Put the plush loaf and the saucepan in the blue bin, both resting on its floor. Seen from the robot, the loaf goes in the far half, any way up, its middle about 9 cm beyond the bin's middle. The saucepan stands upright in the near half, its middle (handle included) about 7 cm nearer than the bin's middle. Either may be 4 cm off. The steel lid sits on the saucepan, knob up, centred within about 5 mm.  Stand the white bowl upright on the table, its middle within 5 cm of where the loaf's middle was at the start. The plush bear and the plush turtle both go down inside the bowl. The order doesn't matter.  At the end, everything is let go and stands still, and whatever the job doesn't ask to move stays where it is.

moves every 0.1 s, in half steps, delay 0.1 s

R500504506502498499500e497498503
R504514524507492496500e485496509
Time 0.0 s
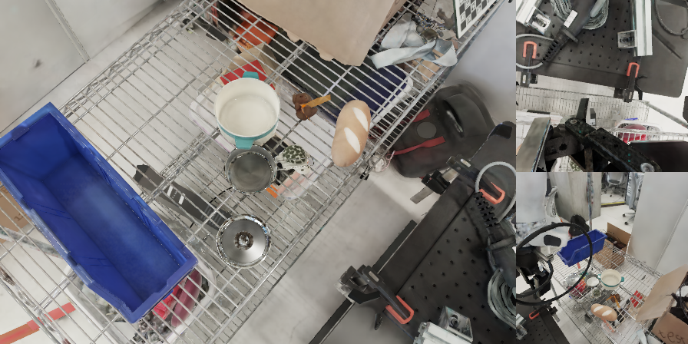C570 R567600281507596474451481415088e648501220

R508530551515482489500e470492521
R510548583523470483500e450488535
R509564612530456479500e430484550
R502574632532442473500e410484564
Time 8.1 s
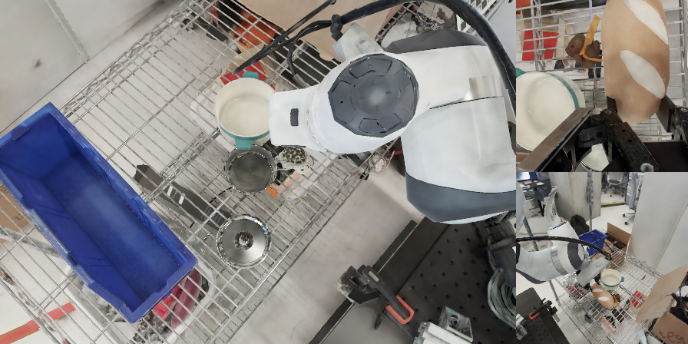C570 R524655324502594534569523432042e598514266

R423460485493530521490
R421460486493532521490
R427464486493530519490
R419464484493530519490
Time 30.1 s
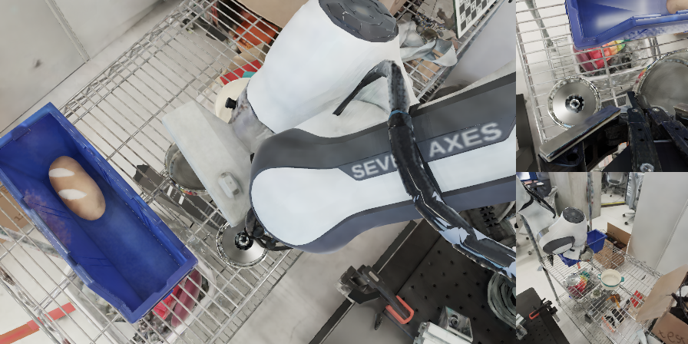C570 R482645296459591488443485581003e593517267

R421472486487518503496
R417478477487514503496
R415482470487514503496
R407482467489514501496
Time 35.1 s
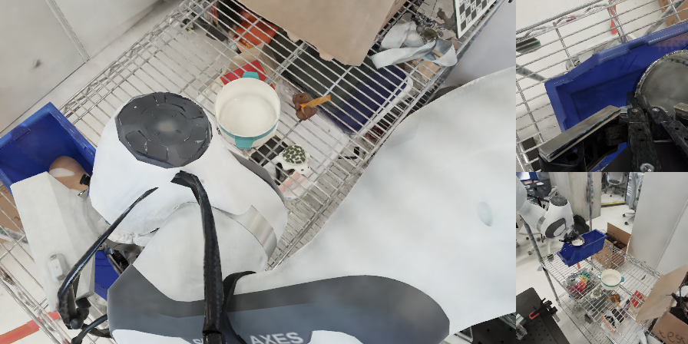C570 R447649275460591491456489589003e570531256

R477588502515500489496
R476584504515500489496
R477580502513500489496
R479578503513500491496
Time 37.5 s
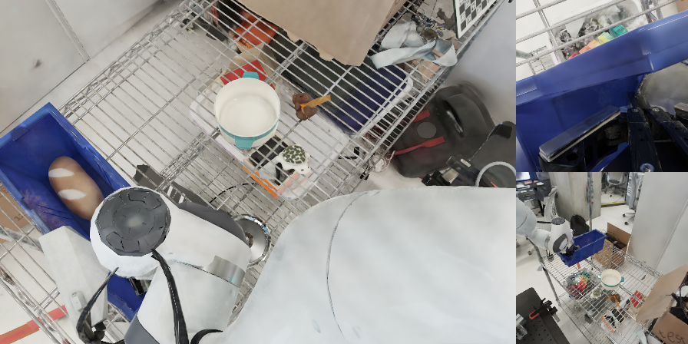C570 R444682276472596504454483587003e555554249

R503502497
R503502497
R502502499
R502502499
R502502499
R502502499
R502502499
R502502499
R502502499
R502502499
hold
R502502499
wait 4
R502502499500500500521
R502502499500502500521
R502502499500502500520
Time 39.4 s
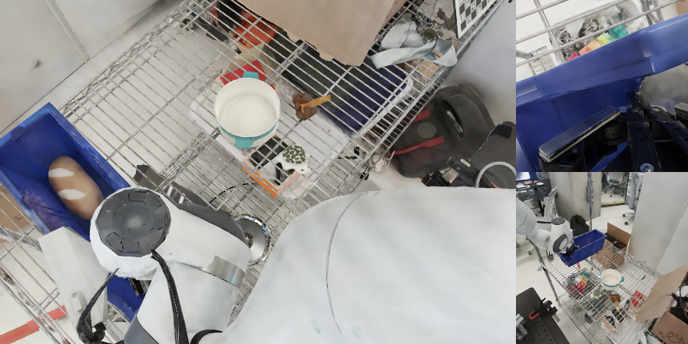C570 R444682275472596504454483587008e555554249

R500496502500502500511
R497490505
R499488506
R499488504
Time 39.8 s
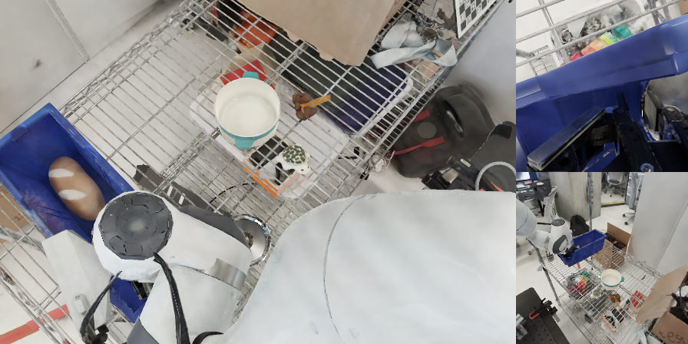C570 R445684275472596504454483587024e555555249

R499488504
R499490504
R499492504
R501496502
hold
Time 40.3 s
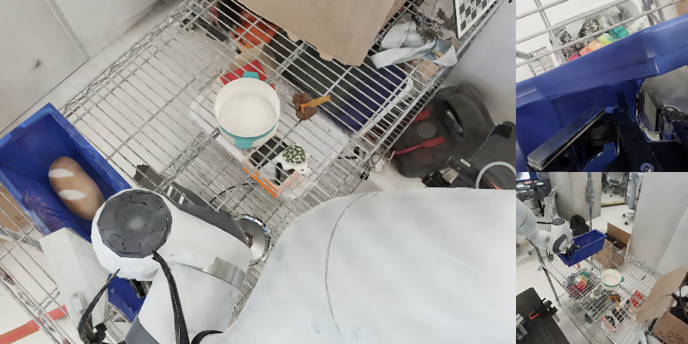C570 R444682275471596504454482587024e555554249

R503472497
R503444497498500501500
R508414494495500505500
R515394491490500506500
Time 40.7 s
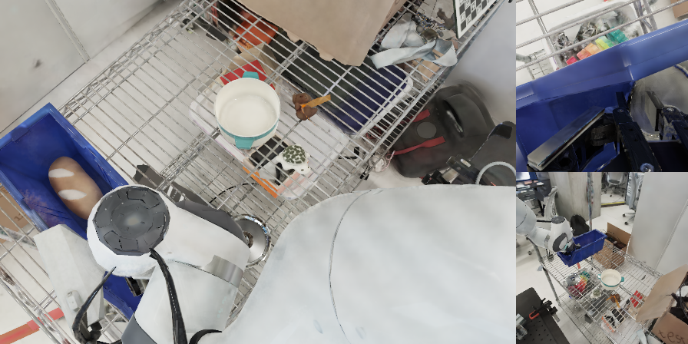C570 R443678276470595505455481587024e556552249

R526380486483498510500
R532372481475496517500
R546376483475492518500
R556380489477492519500
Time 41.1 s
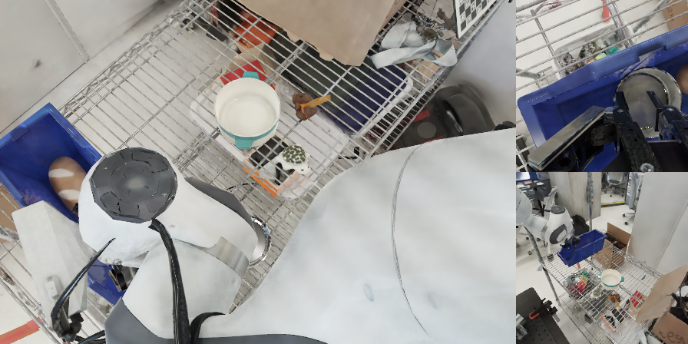C570 R442661275463593497458486590024e562541252

R581418499488488507505
R599452506499484496505
R608482506505482487500
R613496503507480481505
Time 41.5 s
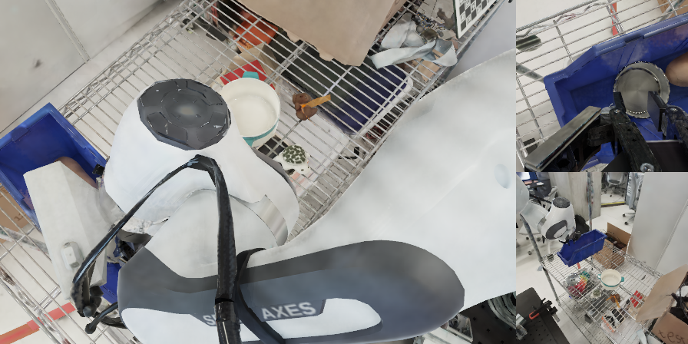C570 R451648277460591489455491589029e573529258

R614498508509480480505
R615498516512478478500
R593496515511482482500
R593502517511482480500
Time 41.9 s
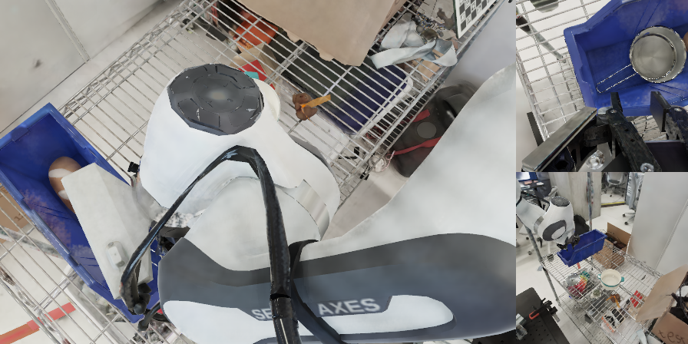C570 R465648278469594490448492585034e578523257

R595508517512480478500
R600512521512480478500
R594530519514478477505
R586544517515476475505
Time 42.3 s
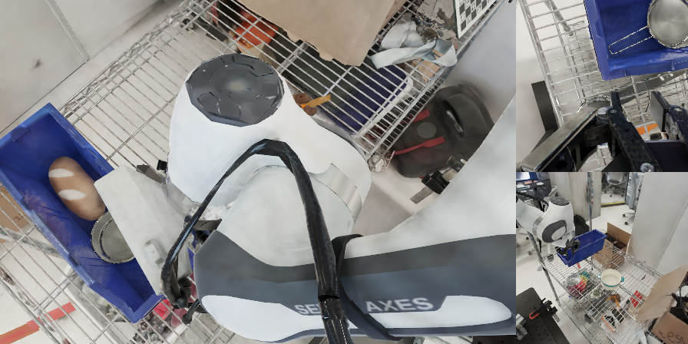C570 R478650281479598492442495581035e582519256

R573552512514476477500
R553554509511480480500
R535554507508482484500
R523552506508486485500
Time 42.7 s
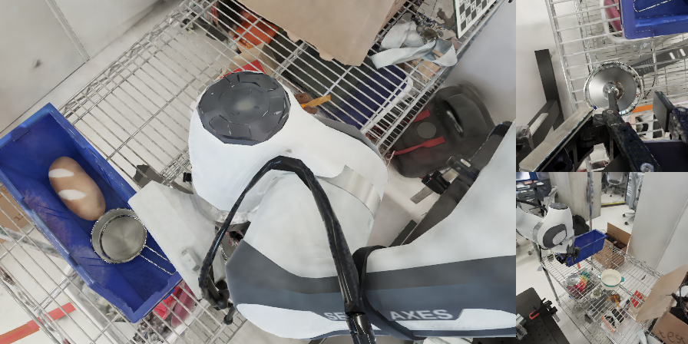C570 R488656283490599496436497576039e582519255

R513548507507488487500
R509542506506488491500
R502534507506490493500
R498530508504492493500
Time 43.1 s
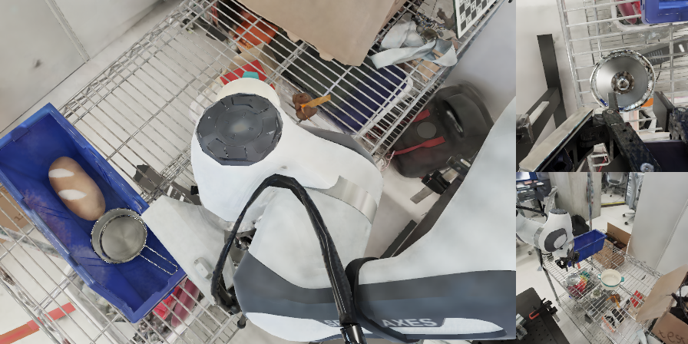C570 R492662284496600498432499573039e580521255

R496526509506492493500
R496526509506492493500
R496528509506494493500
R492524508503494495500
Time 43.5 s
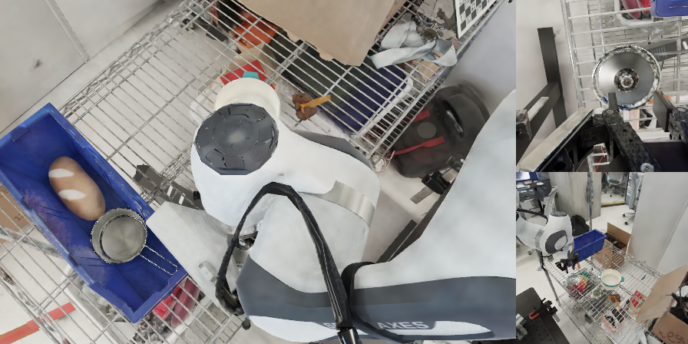C570 R493665284498600499430499571039e578522255

R490518508503496497500
R488512507
R490510508
R490508508
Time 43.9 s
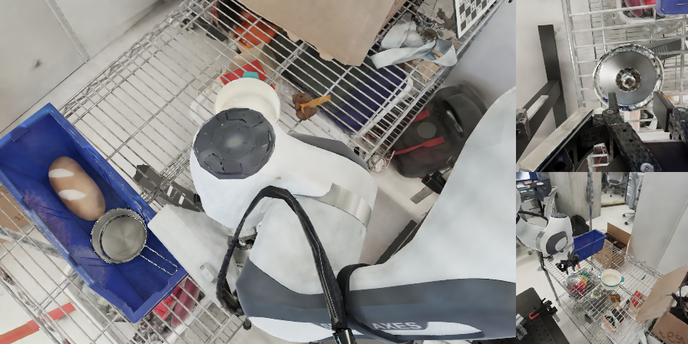C570 R494667284499600500429500571039e577523255

R490508508
R490508506
R493508502
R496506501
